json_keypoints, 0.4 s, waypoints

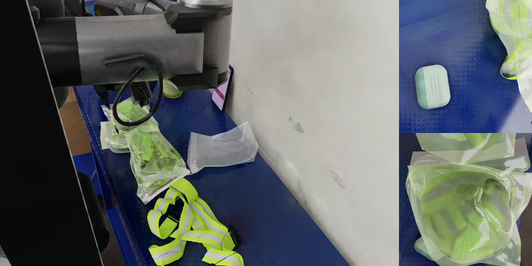R 216 88 171, -1 23 -97, -100 -4 0, 101. L 211 261 139, 35 -50 -79, -82 -58 0, 100. Camera 37 -740 789, 31 68 -66, 91 -41 0
{"right": {"points": [217.5, 59.6, 288.2, 276.3, 90.1, 171.4, 155.8, 85.2, 171.6]}, "left": {"points": [168.1, 321.0, 233.5, 161.6, 226.5, 138.5, 259.8, 295.5, 138.9]}}

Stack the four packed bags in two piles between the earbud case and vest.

{"done": true}
